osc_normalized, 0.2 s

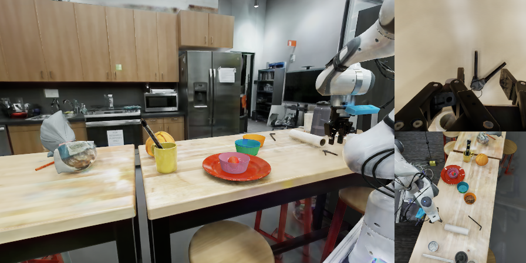R 254 -360 62, -1 0 -100, 37 93 0, 49. Camera -40 654 330, 78 -58 -24, -60 -80 -1

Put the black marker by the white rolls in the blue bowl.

[-0.003, 0.005, -0.002, 0.000, 0.000, 0.000, -0.11]
